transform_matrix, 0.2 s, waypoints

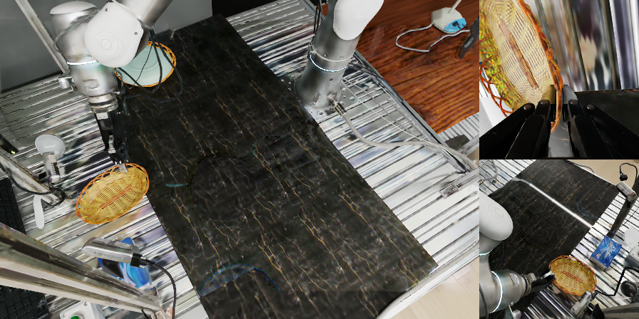R 707 4 51, 16 52 -84, -25 -80 -54, 4. Camera 611 507 894, -24 -39 -89, -88 47 3
matrix: 0.955 -0.250 0.161 0.707 -0.297 -0.803 0.516 0.004 0.000 -0.541 -0.841 0.051; gripper: 0.004

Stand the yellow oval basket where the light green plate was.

matrix: 0.955 -0.249 0.160 0.707 -0.296 -0.804 0.516 0.004 0.000 -0.540 -0.842 0.055; gripper: 0.000
